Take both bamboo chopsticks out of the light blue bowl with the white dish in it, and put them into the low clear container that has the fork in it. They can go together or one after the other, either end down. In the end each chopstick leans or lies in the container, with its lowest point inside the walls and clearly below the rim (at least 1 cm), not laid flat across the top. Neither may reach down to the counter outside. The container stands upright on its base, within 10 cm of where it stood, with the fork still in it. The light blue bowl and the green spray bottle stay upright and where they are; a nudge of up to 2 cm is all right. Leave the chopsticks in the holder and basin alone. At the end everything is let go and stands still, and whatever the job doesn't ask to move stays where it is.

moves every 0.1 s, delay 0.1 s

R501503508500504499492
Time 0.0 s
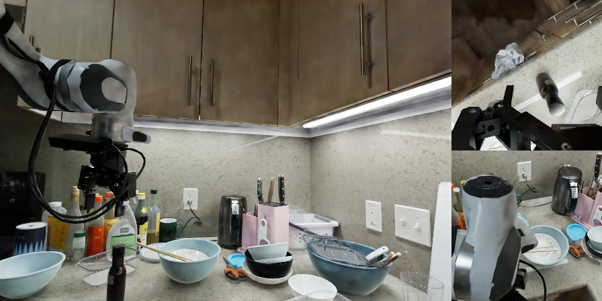C496 R429530381492600505406491532089e422436261

R503506517500508498492
R506511532501515497487
R509515546501521495493
R512519560501526494487
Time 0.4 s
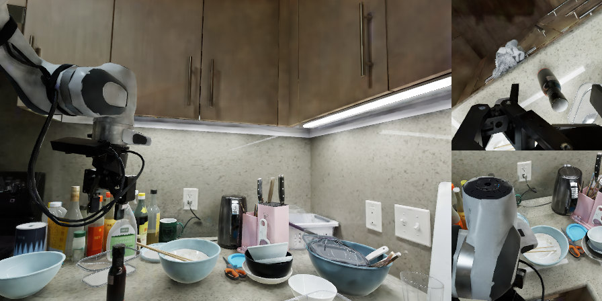C496 R430533386495600508409492542073e422435267

R513523570500530493493
R513525575500532494487
R512527578500534494493
R510528578501534495487
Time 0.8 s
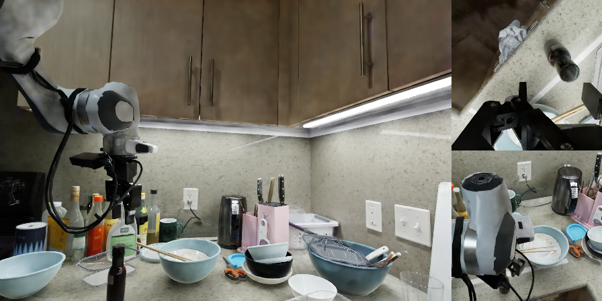C496 R433538401504600509423497564061e423433282

R508529578501534495492
R505529573502532496494
R504529568502529496500
R503527555502523497500
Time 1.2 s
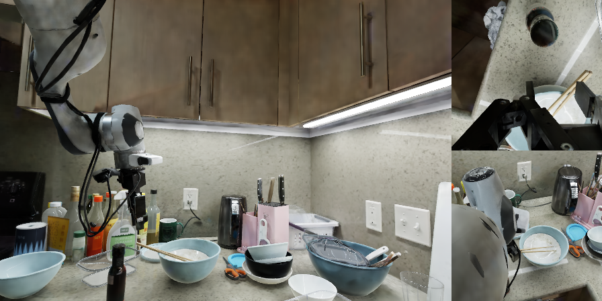C496 R436548421514599508450500586050e431436306

R503526543501518498500
R501516528500511499500
R500507517500507499500
R500500510500504499500
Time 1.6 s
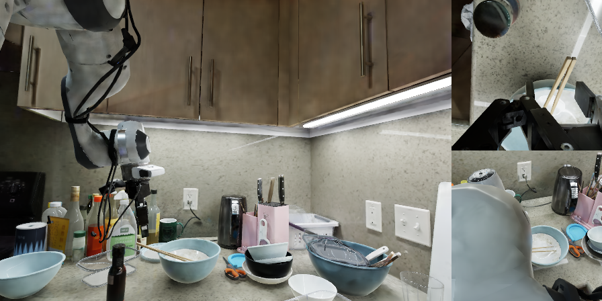C496 R436555430515599507461500592050e436440318

R501495506500503498500
R501495504
R501495503
R501497501
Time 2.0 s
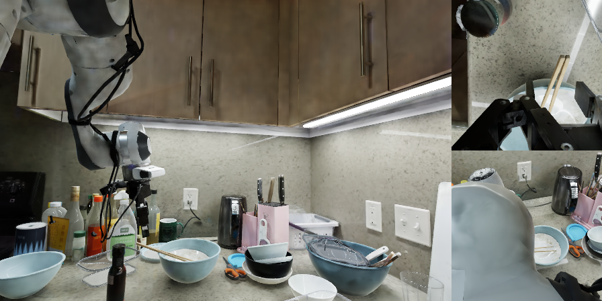C496 R436555432516599507463499593050e436441319

hold
hold
R501501500
R501501500
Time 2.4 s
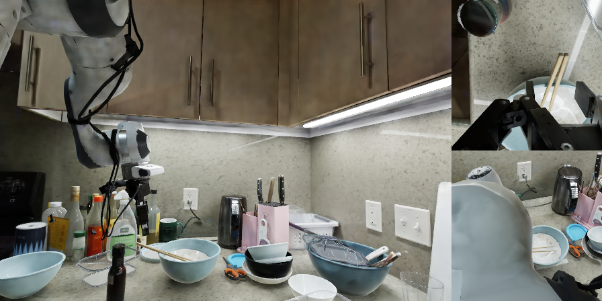C496 R436554432517598506464500593050e436441320

hold
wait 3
R499507503
R499514506
R499525509500501500500
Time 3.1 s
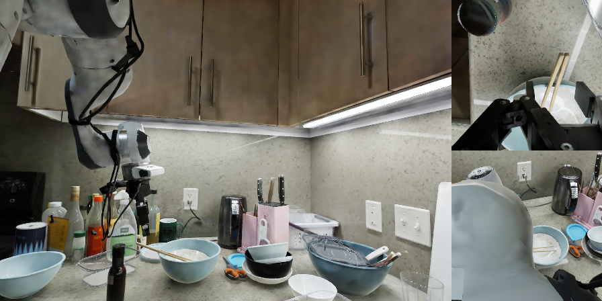C496 R436555432517598506464501593050e437442321

R500534513501502501500
R500537514
R501537513
R501529511
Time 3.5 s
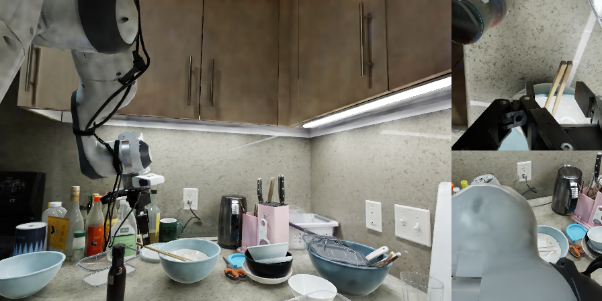C496 R437563433518598504465502594050e438444325

R500521509
R499511508502501501460
R498504506502501501460
R498500506502500501460
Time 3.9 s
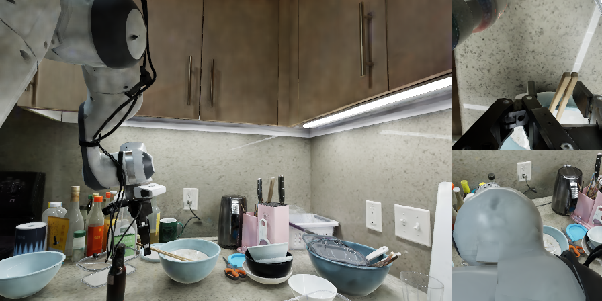C496 R438570435517598504466502594042e440447330

R498499504502500501464
R499500503502500500473
R499500503502500500482
R499500503502500501489
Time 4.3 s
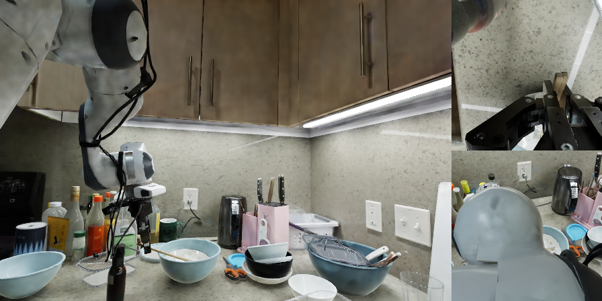C496 R437570436517598504466502594011e440447330

R499501502502500501489
R500501500501500501489
hold
R500501498
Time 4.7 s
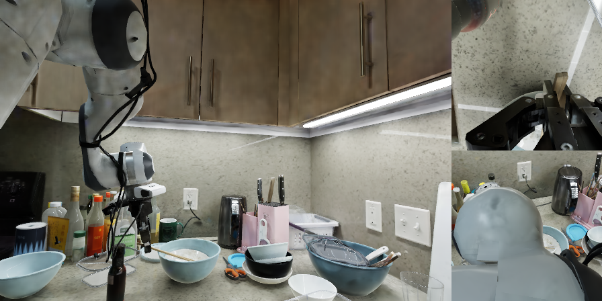C496 R437570437517598506466500594011e439447330

R500501498
R500501498
R499491497
R498482497
R490465493501496500490
R481450489501492499490
R461446477502483498490
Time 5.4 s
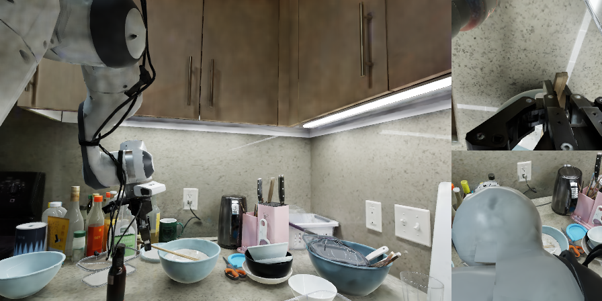C496 R436567437516598508465498594011e439446328

R445448464503476497490
R433460452503470497490
R428470446504467498490
R429486444503466500490
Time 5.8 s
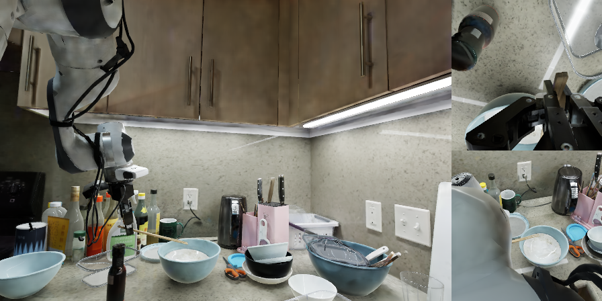C496 R419554432515598516446495584011e433440317

R432497444502465501490
R441511450501468502490
R449521456500471502490
R465525468500479502490
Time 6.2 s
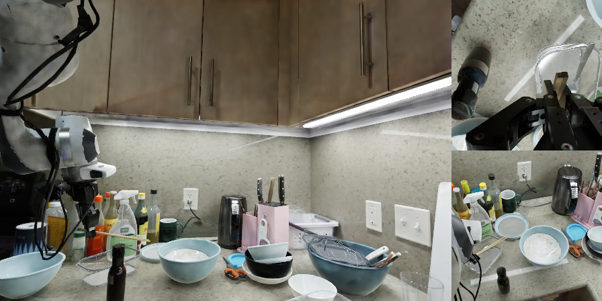C496 R396556417506597522420491560011e426436306

R478527479499485502490
R490517489499491501490
R495509496499494501490
R496503500500496500490
